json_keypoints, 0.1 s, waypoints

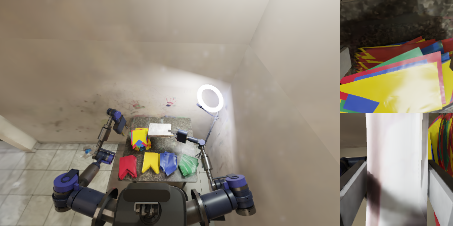R 580 -79 230, 34 94 -4, -6 -2 -100, 41. L 612 355 182, 0 -17 -99, 99 -14 3, 82. Camera -96 -66 1356, 63 -1 -78, 1 -100 2
{"right": {"points": [538.8, -191.2, 234.5, 581.8, -78.0, 260.5, 577.9, -79.1, 199.2]}, "left": {"points": [611.0, 374.8, 300.2, 661.9, 347.6, 183.4, 561.2, 361.4, 180.6]}}

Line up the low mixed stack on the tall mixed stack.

{"right": {"points": [540.0, -192.9, 238.7, 582.0, -80.3, 246.3, 581.0, -80.4, 226.3]}, "left": {"points": [589.5, 360.8, 306.0, 647.2, 329.0, 193.5, 555.9, 371.5, 180.6]}}
